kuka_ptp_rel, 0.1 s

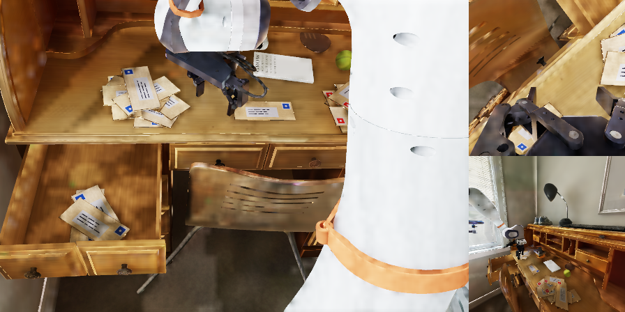R joints 15 24 -16 -124 12 146 45, 566 -10 86, 0 0 -100, 82 57 0, 87. Camera -70 233 713, 58 -29 -76, -32 -94 11

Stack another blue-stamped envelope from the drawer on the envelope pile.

PTP_REL {A1 0.33, A2 -0.40, A3 1.10, A4 -0.60, A5 -0.35, A6 0.23, A7 -2.18}
GRIP(87.3)
